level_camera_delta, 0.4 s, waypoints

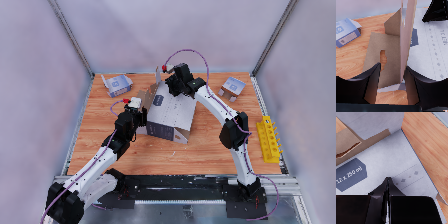R -1 778 624, -52 64 56, 73 0 68, 0. L -147 748 474, 21 24 95, 97 3 -23, 45. Camera 953, -2 85 53, 100 2 0

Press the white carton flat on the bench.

R507509489495499496500 L459483502501492497542
